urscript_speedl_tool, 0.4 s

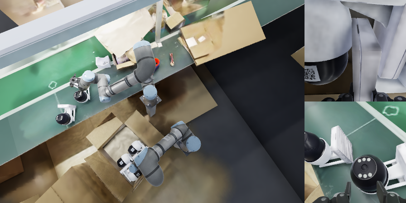R -615 1169 403, -58 81 -11, 5 17 98, 43. L -81 1680 -119, 30 87 39, -75 -4 66, 25. Camera 1419, 0 96 26, 100 0 0

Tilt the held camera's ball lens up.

speedl(in_tool([0.000, 0.000, 0.000, 0.00, 0.00, 0.00]), a=5) # right
rq_move(133) # right
speedl(in_tool([-0.029, 0.003, -0.044, 0.00, 0.00, 0.00]), a=5) # left
rq_move(255) # left
